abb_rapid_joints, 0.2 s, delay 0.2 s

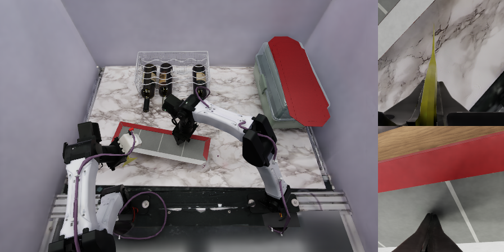R joints 52 125 110 -67 0 84, 245 77 82, 6 10 -99, -52 -85 -12, 0. L joints 14 49 44 -68 30 69, 159 294 119, 36 -42 -83, -83 -54 -8, 7. Camera -110 43 852, 49 -1 -87, -1 -100 0
T_ROB_R: MoveAbsJ [52.4,125.1,110.0,-67.4,0.5,84.3], vmax, fine, tool0;
T_ROB_R: g_MoveTo 0.0;
T_ROB_L: MoveAbsJ [14.3,48.7,43.6,-68.5,30.4,68.9], vmax, fine, tool0;
T_ROB_L: g_MoveTo 7.2;

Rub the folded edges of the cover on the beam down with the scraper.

T_ROB_R: MoveAbsJ [52.5,126.0,109.3,-67.2,0.9,84.0], vmax, fine, tool0;
T_ROB_L: MoveAbsJ [11.3,54.7,46.7,-65.3,30.6,64.8], vmax, fine, tool0;
T_ROB_L: g_MoveTo 0.0;
